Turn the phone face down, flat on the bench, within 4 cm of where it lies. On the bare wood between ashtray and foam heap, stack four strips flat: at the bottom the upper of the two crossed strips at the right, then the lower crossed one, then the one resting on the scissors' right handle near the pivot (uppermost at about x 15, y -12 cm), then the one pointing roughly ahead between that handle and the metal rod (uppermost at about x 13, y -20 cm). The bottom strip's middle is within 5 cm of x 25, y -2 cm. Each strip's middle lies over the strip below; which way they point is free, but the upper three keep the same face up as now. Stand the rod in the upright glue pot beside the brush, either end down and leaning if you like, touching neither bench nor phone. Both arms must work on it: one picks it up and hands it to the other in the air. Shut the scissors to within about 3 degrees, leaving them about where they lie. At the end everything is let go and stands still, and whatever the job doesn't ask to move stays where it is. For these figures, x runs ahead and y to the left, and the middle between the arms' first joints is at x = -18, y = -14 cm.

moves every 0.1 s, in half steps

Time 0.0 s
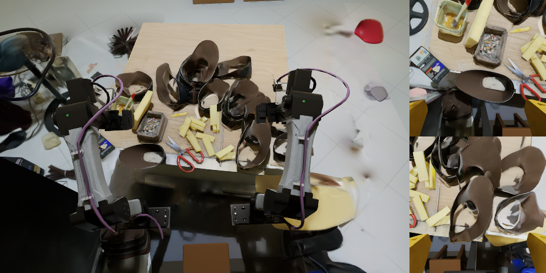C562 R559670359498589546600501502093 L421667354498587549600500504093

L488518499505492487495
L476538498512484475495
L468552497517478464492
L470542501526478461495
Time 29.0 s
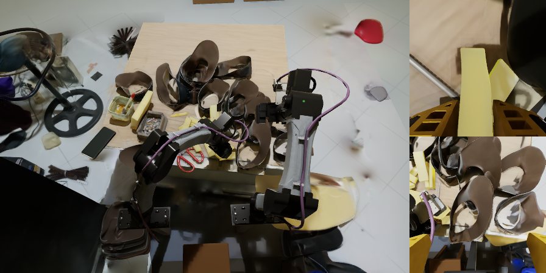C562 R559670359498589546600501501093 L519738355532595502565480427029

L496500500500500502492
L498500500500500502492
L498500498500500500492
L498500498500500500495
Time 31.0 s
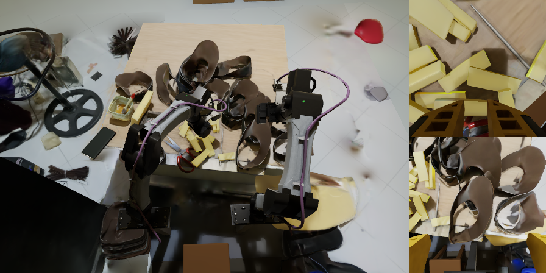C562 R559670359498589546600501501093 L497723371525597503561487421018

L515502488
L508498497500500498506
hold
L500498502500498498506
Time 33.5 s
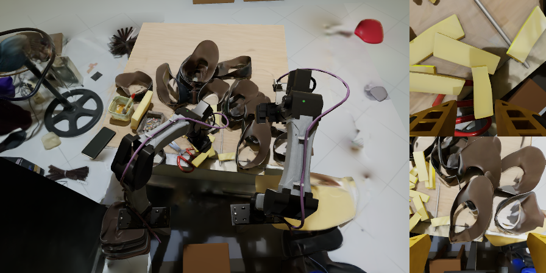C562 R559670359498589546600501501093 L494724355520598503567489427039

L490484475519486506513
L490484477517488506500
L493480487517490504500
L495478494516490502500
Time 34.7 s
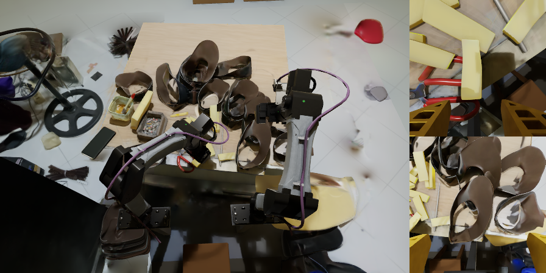C562 R559670359498589546600501501093 L491724346515598509574495433046

L501484508512500501500
L501484508512500501500
L501484508510500501500
L501490506508500501500
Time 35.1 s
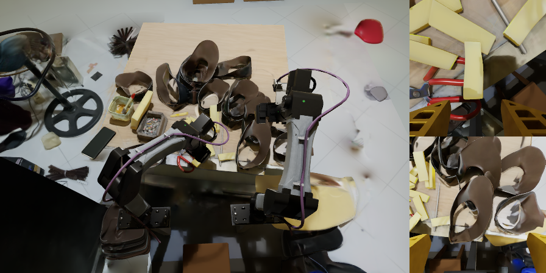C562 R559670359498589546600501501093 L491722346515598513574498433046

L500496504
hold
hold
hold
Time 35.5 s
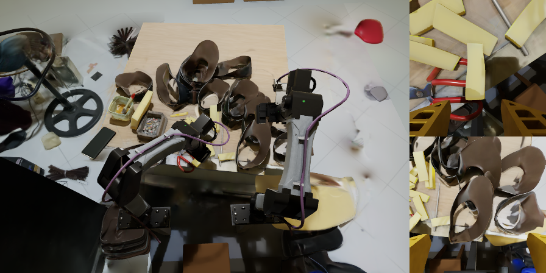C562 R559670359498589546600501501093 L491722347514598515575499433046

hold
L505528508
L509548513498502498500
L512560515
L509566513496504500500
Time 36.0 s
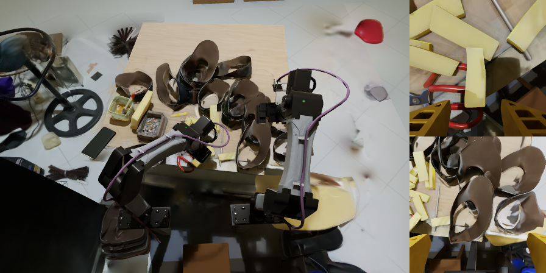C562 R559670359498589546600501501093 L492725348515597516575499433046

L509566509
L507558505
L507550505
L505544506
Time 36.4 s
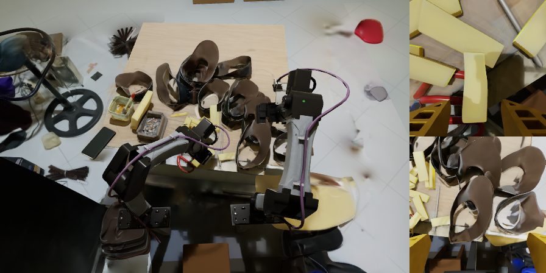C562 R559670359498589546600501501093 L493731349515597516575499433046

L502538504
L500538500496504502500
L500538498494504503500
L498542498494504503500
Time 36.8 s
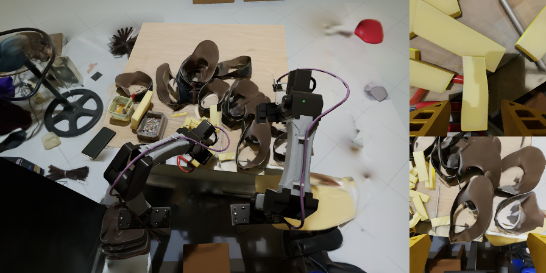C562 R559670359498589546600501501093 L494734349516597517575499433046

L498542498494504505500
L498538498494504505500
L498532498494504505500
L496526498494504503500
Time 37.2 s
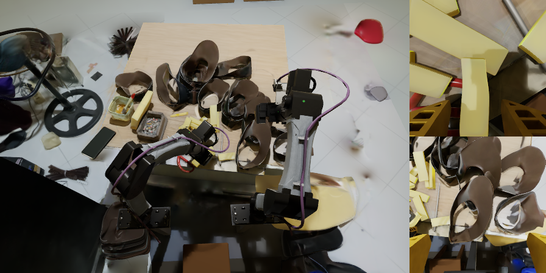C562 R559670359498589546600501501093 L494736350516597518575499433046

L496526496494504505500
L496526496492504505500
L496524496492504505500
L496520496494504505500
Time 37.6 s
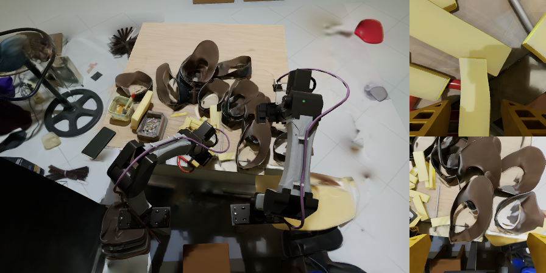C562 R559670359498589546600501501093 L493737349515598516574500433046

L500510498
hold
hold
hold
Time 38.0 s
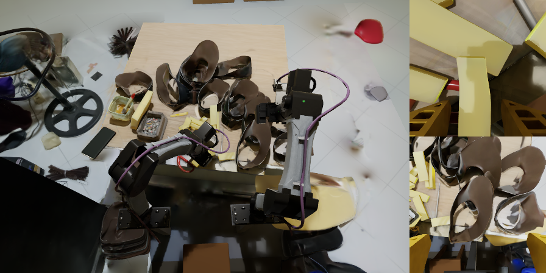C562 R559670359498589546600501501093 L493739349514598515573500432046

hold
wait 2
L500498500500498498495
L500498500500498498495
L502498500500498498492
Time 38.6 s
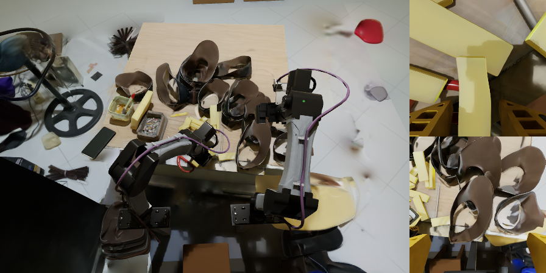C562 R559670359498589546600501501093 L493739349514598515573500432041

L502498500500500498492
L502498500500500498492
L502498500500500498492
L500498500500500498492
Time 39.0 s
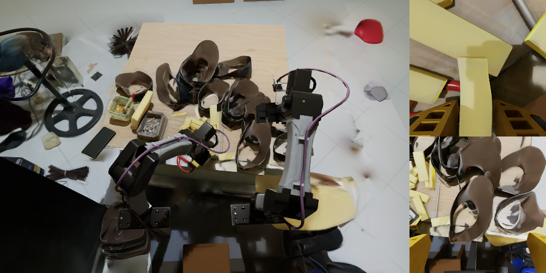C562 R559670359498589546600501501093 L493739349514598515573500432030

L500500500500500500492
L500500500500500500492
L500500500500498500492
L500500500500500500492
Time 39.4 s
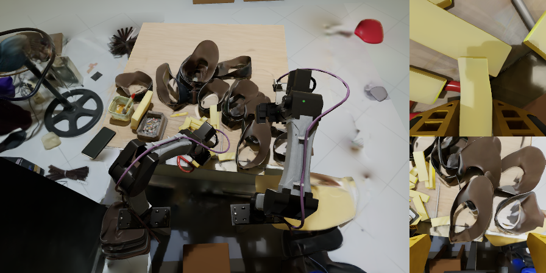C562 R559670359498589546600501501093 L493739349515598515573499432026

L498500500500500500495
L500500500500500500495
L500488500500498500506
L498476500
L498440500
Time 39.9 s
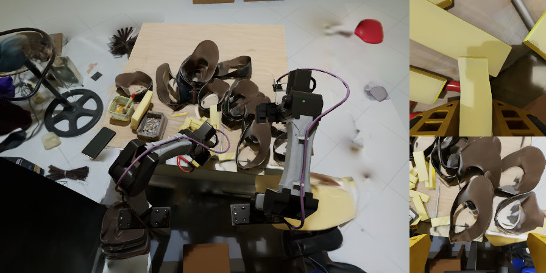C562 R559670359498589546600501501093 L493739349514598514573499432026

L498406500
L493382515502504500500
L484376524502508500500
L465406538498514502500
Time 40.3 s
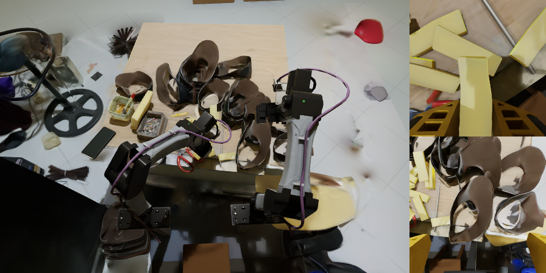C562 R559670359498589546600501501093 L495726353517597517573499431026

L450438545493522507500
L452462539491526509500
L454480543491530509500
L458494546489536509500
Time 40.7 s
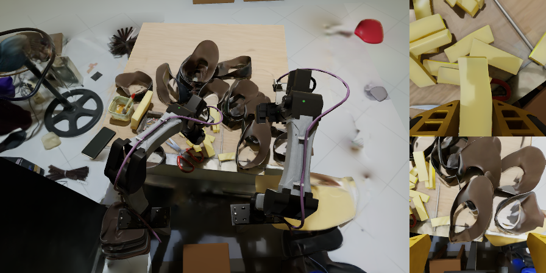C562 R559670359498589546600501501093 L488718364517597516567500426026

L457494550491536509500
L456494561493538507500
L457494558493538507500
L458496560491540507500
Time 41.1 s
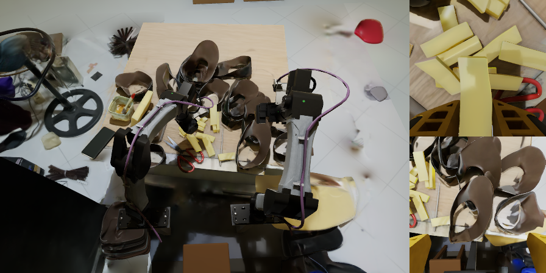C562 R559670359498589546600501501093 L481717377517598513557501418026

L471500533490532505500
L469502531490532505500
L467502533488534505500
L463502554490536505500
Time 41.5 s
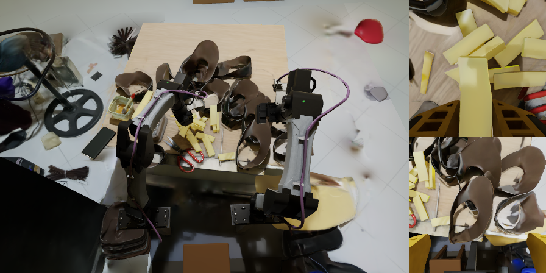C562 R559670359498589546600501501093 L476717388517598511545502411026

L455508559488534505500
L454512545486532505500
L463512530484532506500
L471510513484528504500
